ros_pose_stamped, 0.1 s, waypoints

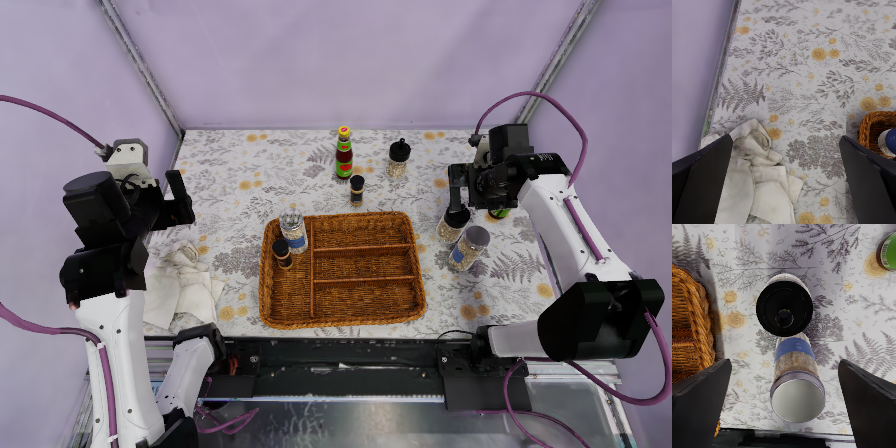R 316 -290 189, 48 3 -88, 6 -100 -1, 85. L 247 357 318, 89 13 -43, 14 -99 -3, 85. Camera -121 12 855, 50 2 -86, 1 -100 -2
right_pose: {position: {x: 0.3164, y: -0.2902, z: 0.1892}, orientation: {x: -0.968, y: -0.027, z: -0.249, w: 0.010}}
right_gripper: {position: 0.0851}
left_pose: {position: {x: 0.2465, y: 0.3574, z: 0.3183}, orientation: {x: -0.845, y: -0.050, z: -0.530, w: 0.048}}
left_gripper: {position: 0.0846}

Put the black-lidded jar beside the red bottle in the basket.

right_pose: {position: {x: 0.3167, y: -0.2907, z: 0.1887}, orientation: {x: -0.968, y: -0.026, z: -0.249, w: 0.006}}
right_gripper: {position: 0.0852}
left_pose: {position: {x: 0.2463, y: 0.3562, z: 0.2789}, orientation: {x: -0.887, y: -0.054, z: -0.458, w: 0.030}}
left_gripper: {position: 0.0850}
